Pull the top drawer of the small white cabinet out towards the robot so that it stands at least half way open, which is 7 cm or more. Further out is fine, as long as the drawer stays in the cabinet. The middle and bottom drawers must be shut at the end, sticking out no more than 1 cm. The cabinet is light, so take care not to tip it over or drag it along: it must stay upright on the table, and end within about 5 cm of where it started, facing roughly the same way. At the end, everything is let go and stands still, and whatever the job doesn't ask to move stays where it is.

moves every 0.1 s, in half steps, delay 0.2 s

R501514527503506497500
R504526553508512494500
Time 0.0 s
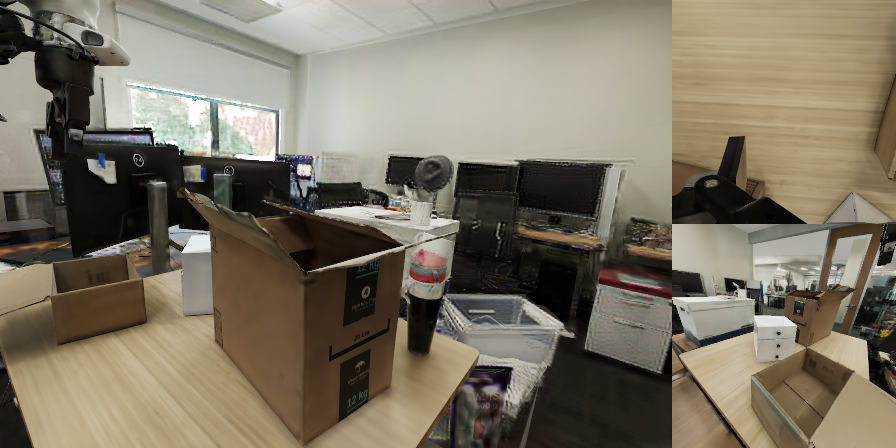C513 R392510384504598480422516560088e344436287

R505538578510518492490
R506546591512522493490
R506548591512522493493
R507546593512524493495
R509544594512524493495
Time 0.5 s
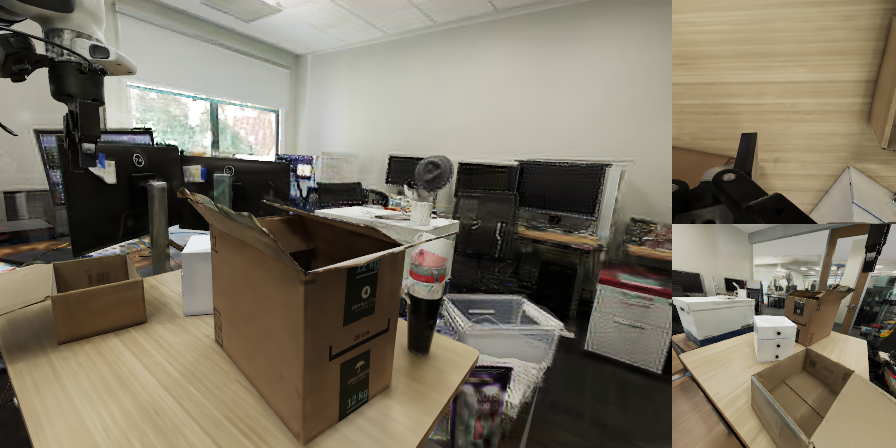C513 R392516395507599485428515567078e347434292

R512540592512524493500
R514540593512524493494
R517540596513524491494
R518540592511524491500
R520542593511524491495
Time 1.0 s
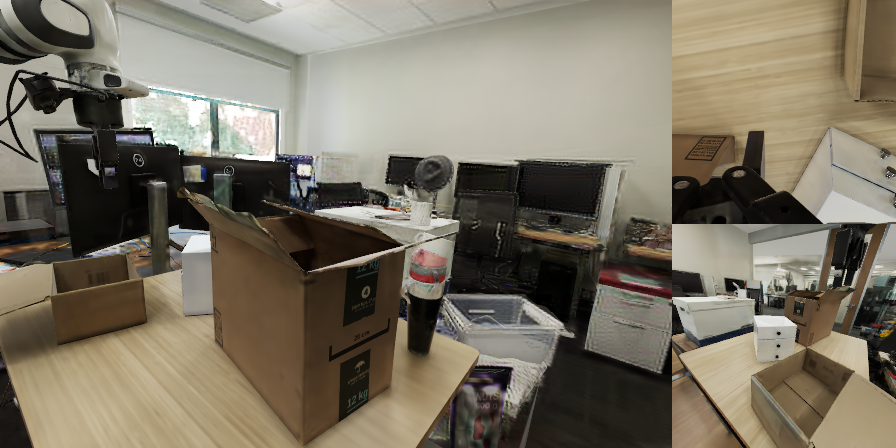C513 R393525410510599493438512577066e351433303

R521544595511524491495
R522544593511522491500
R522548591511522491494
R522552591513524491494
R521552589513524491500
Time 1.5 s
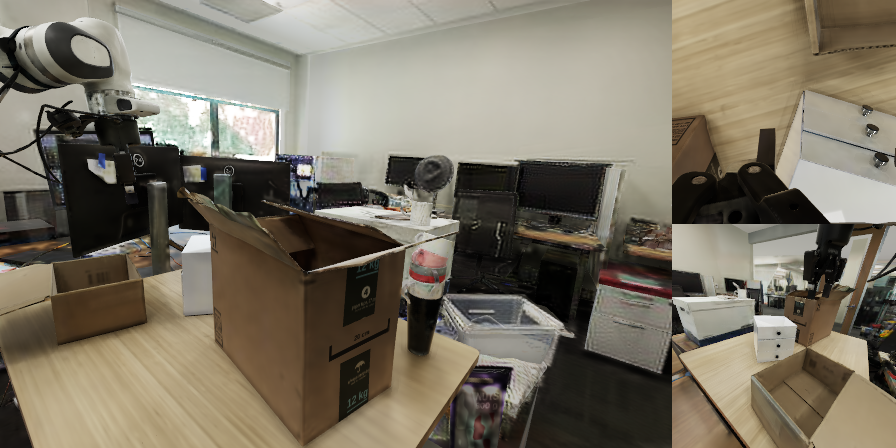C513 R394533423514599498448509585061e357432313

R522558587513524491495
R521558581513522491495
R521556574510520492500
R518544561510516494500
R518538548507514496495
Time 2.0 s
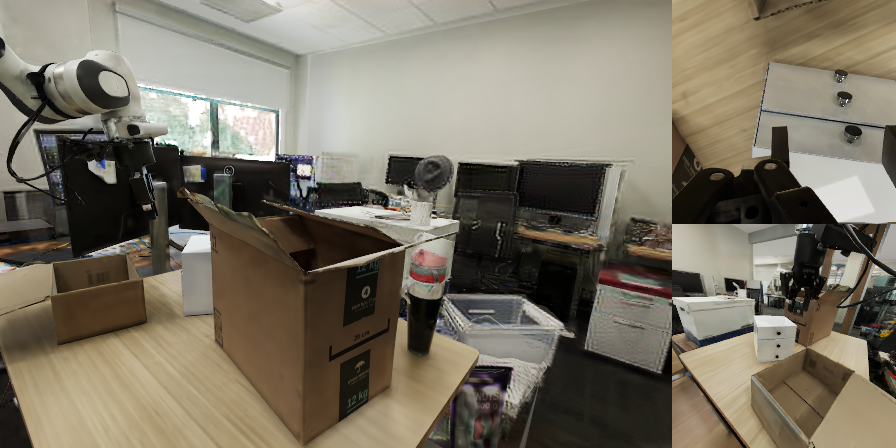C513 R397545437521598503461505592050e365434326

R516532540507512496495
R514526531507510496500
R513522527507508496500
R513518522505508495500
R513516520505506495500
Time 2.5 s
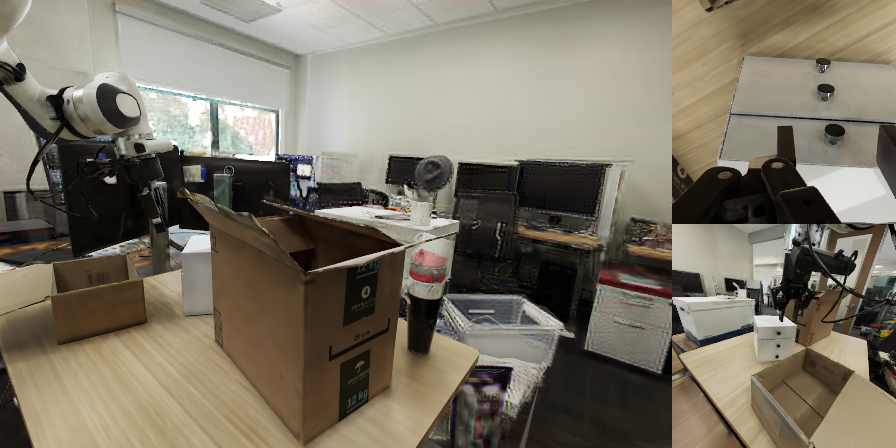C513 R399552443523597505468503595045e370437333

R513514520505506497500
R511514520505506497500
R511512520505506497500
R512508518505504497500
R510502515
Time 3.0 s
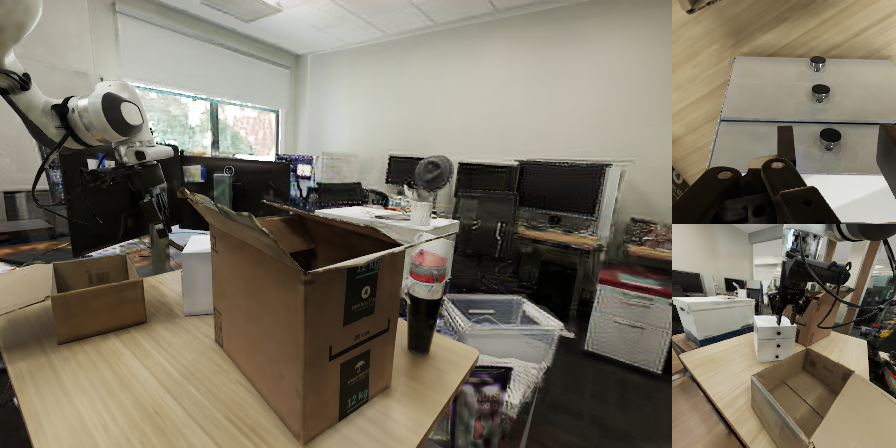C513 R399555444524597506470502595045e372438335

R511500513
R509496511
R509496511
R509496511
R508498508
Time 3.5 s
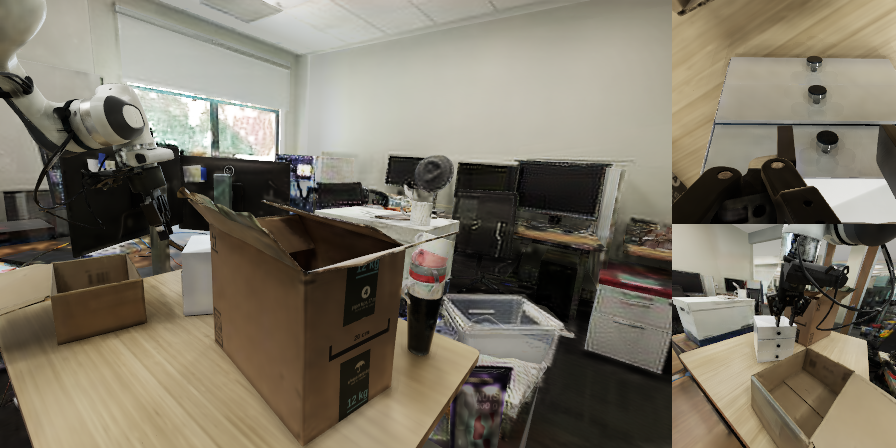C513 R400556445524597507471501596045e372438336

R507500506
R503502505
hold
hold
hold
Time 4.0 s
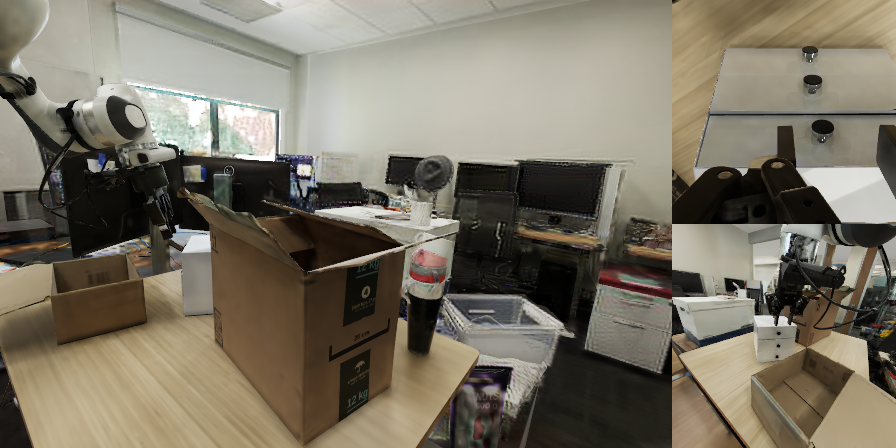C513 R401556446525596507472500596045e373439336

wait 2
R510520503
R519538505
R521540506
R519546505
R515544506
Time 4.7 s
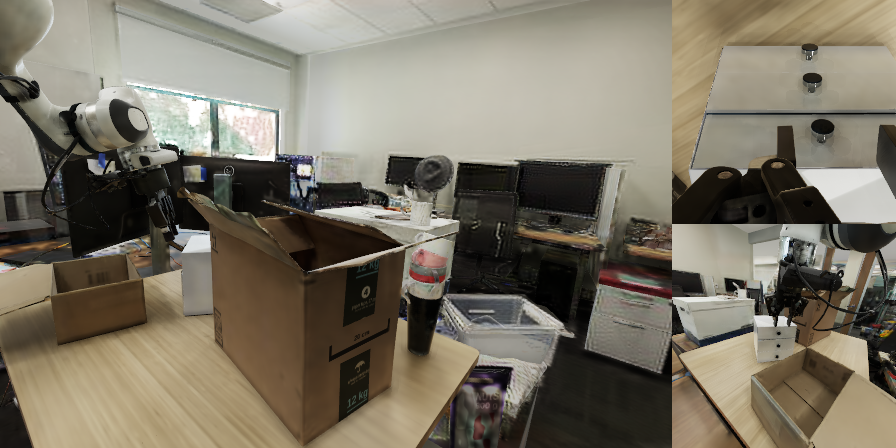C513 R402558446526596508472500596045e374439337

R512538508499502502500
R510534507
R509524507
R507520506
R505518504
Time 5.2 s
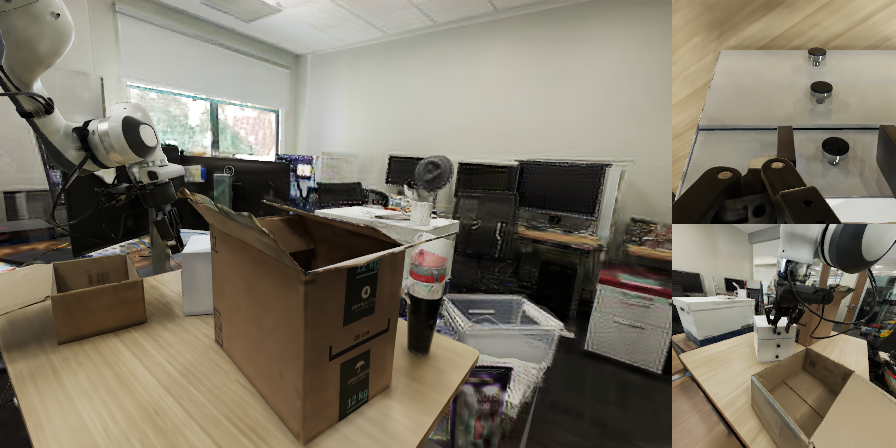C513 R405566447525597507472500596045e378442341

R503518503
R503518503
R503518503
R503512503
R503506503
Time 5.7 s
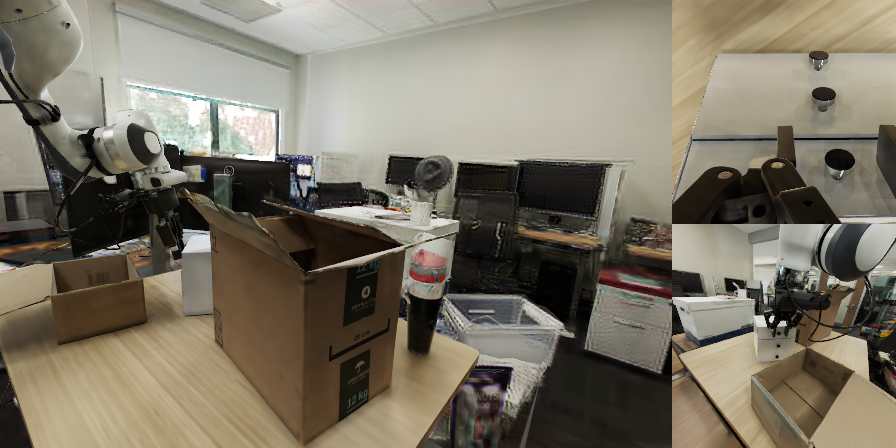C513 R406569447525597507472500596045e379443343

hold
hold
hold
hold
R500500500501500498460
R500500500501500498460
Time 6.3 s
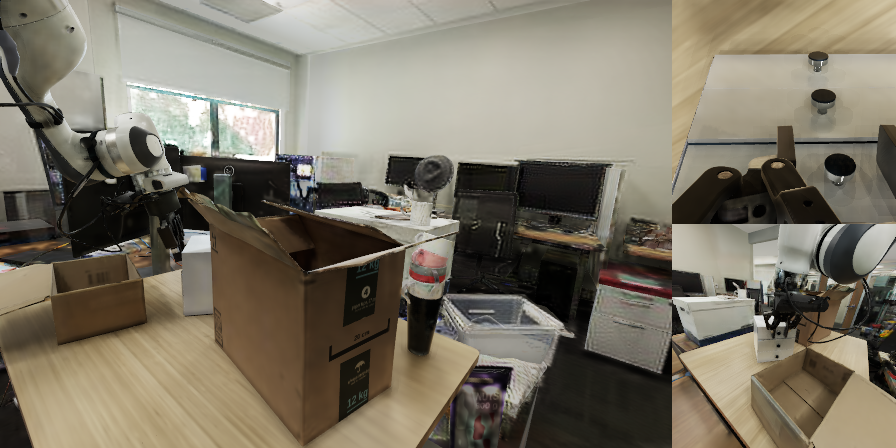C513 R406571448525597507472500596045e380444344

R500500500500500500460
R500500500500500500469
R501500498500500500479
R501500498500500500485
R501500498500500500485
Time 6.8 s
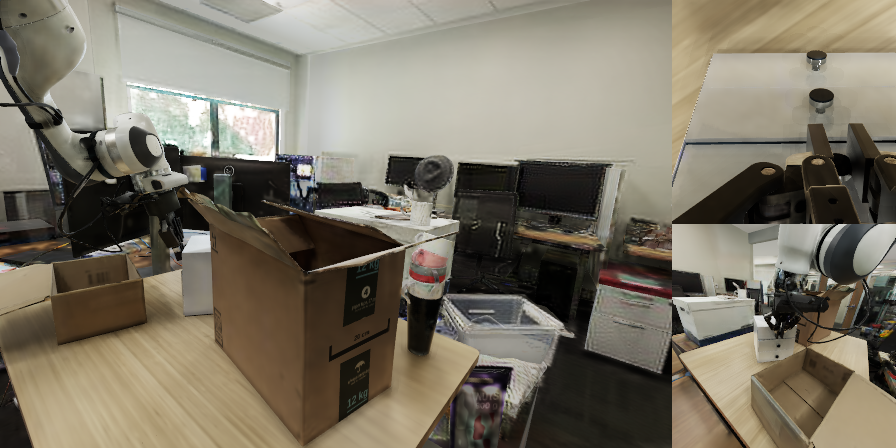C513 R406571448525596507472500596015e379444344

R501500498500500500485
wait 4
R481500493
R464500488
R437500480
R420500476
R414500472
R421500472
R433500473
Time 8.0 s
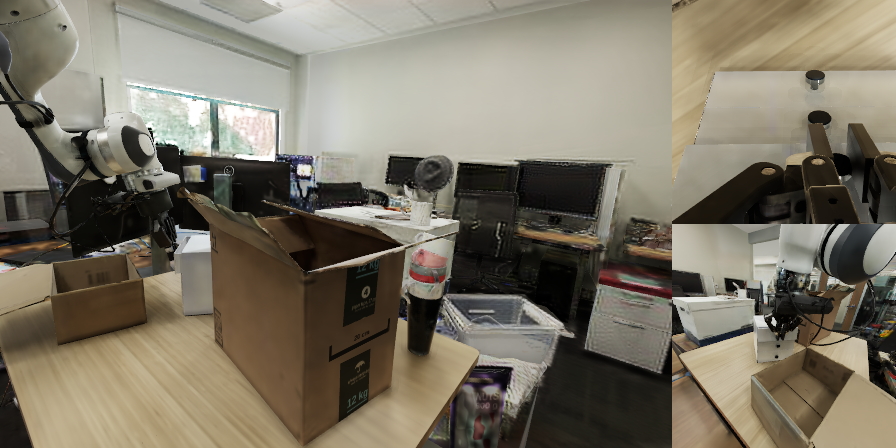C513 R401571447525596507473500596015e378443344

R446500477
R456500479
R462500481
R466500482
R466500482
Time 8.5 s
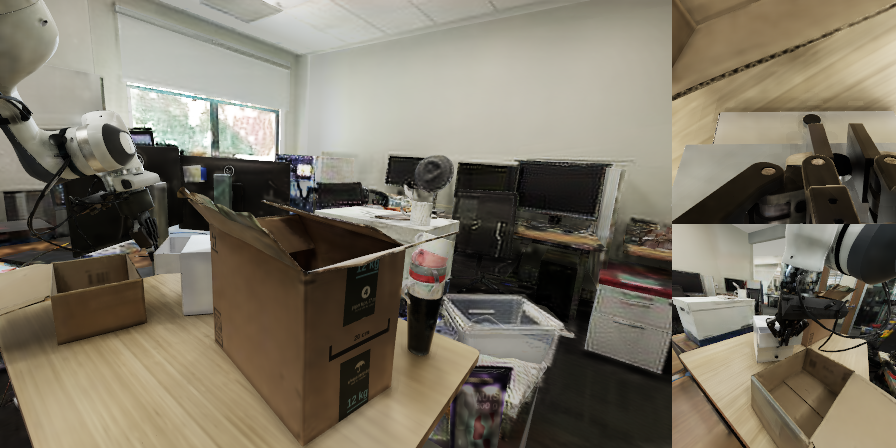C513 R391571444526596507473500596015e374441342

R466500482
R467500483
R473500484
R479500486
R483500487
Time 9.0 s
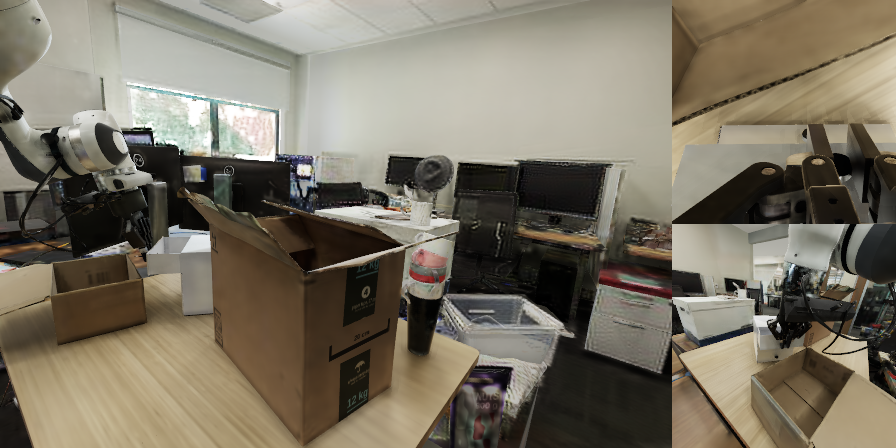C513 R388571443526596507473500596015e373441341

R485500487
R487500488
R492500490
R498500491
R504500495
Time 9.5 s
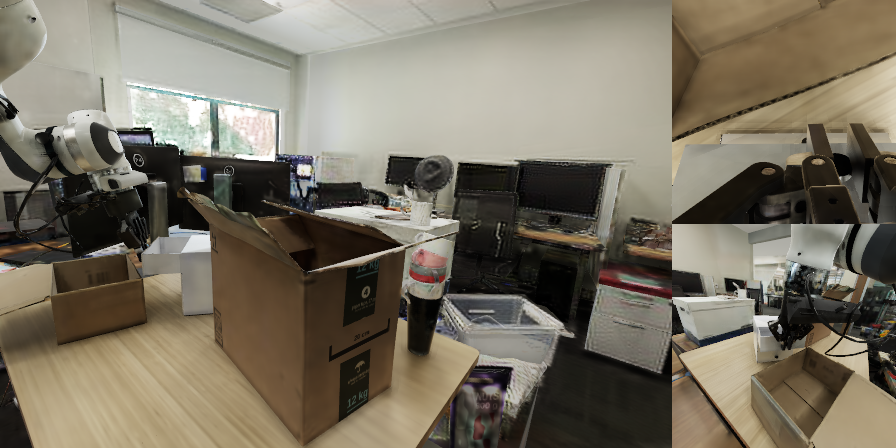C513 R385571442526596508472500596015e372441341

R505500495
R505500495
R505500495
R505500497
R505500497
R505500497
R505500497
hold
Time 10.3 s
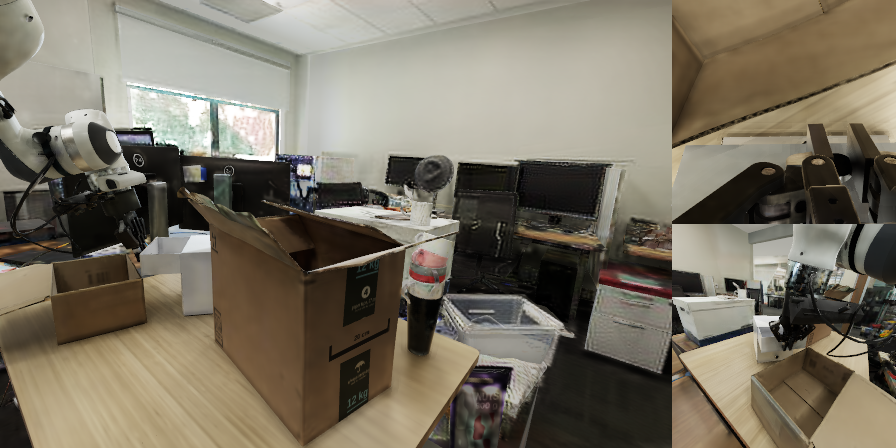C513 R385571442525596508472500596015e372440340

hold
hold
hold
R498500499500500500519
R498500499500500500519
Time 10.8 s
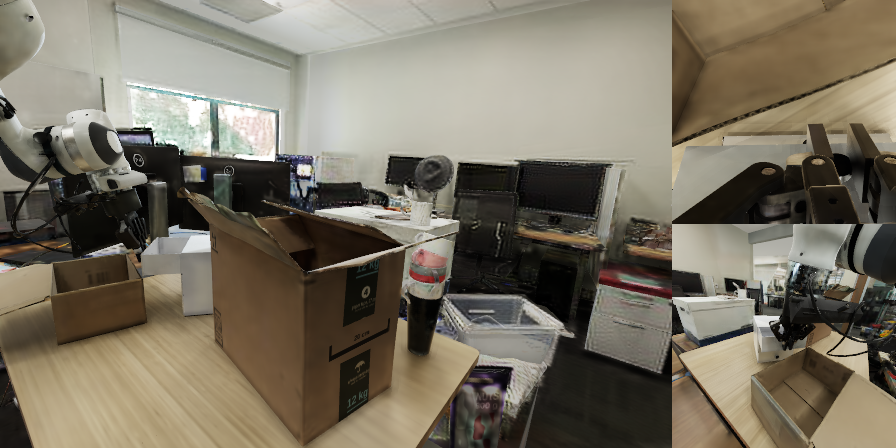C513 R386571442525597507473500596015e372440340

R498500499500500500519
R498496506500500500510
R497492512
R497492512
R497494512
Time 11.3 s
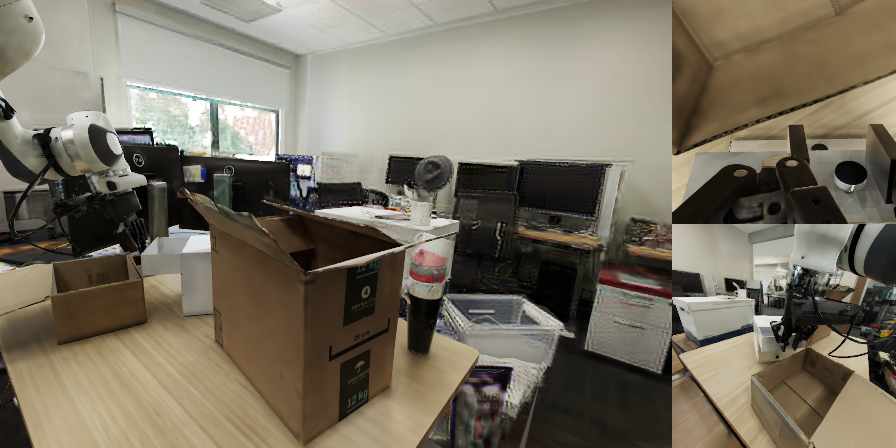C513 R386571440525597506473501596034e372440340

R499496510
R500498508
R501500504
hold
R490490497498500499510
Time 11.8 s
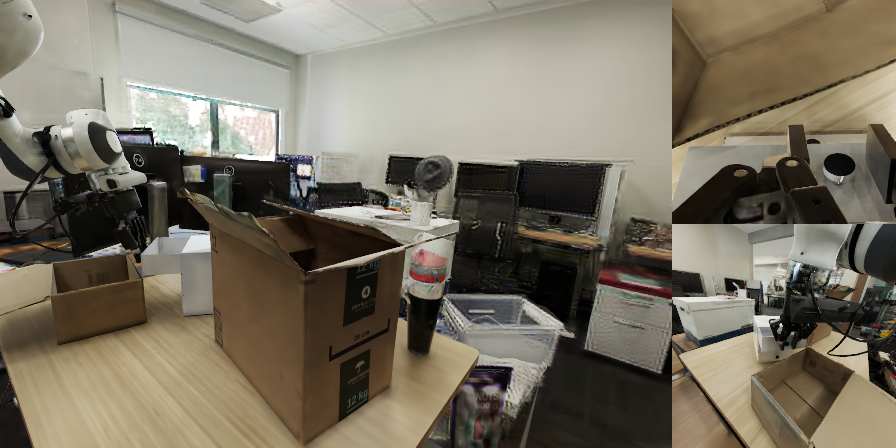C513 R386570441525597507473500596034e372440340

R483476495498500499510
R469444491498500499530
R462414487499500498522
R463394484501498498540
R466384480501498496531
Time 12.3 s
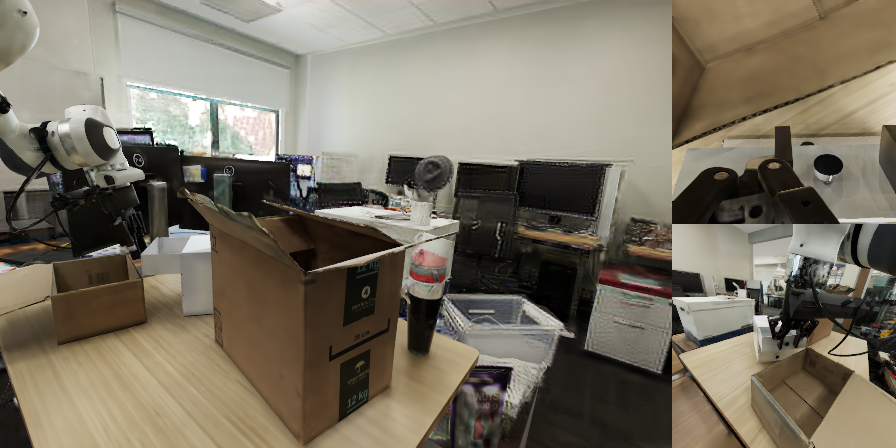C513 R382566442524597507473500596057e370439337

R480416482501500496522
R492450483499500496512
R499482487
R503500488
R505506491
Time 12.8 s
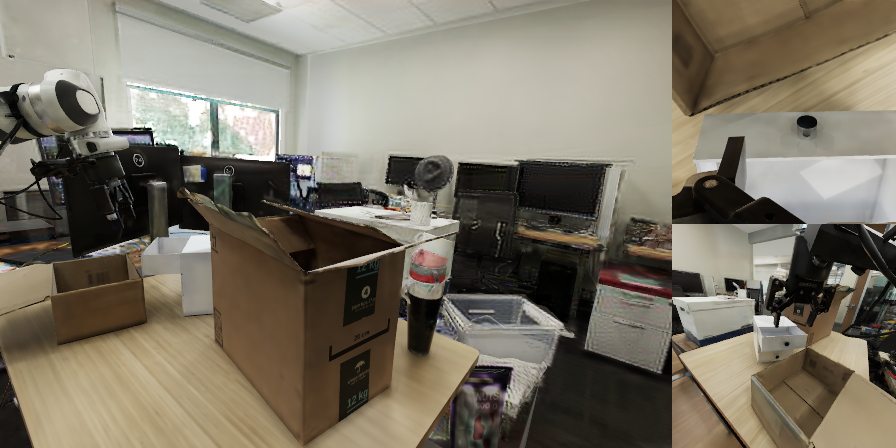C513 R377551441525597508472499596089e364435329

R504506493
R504506493
R504504495
R503502497
hold
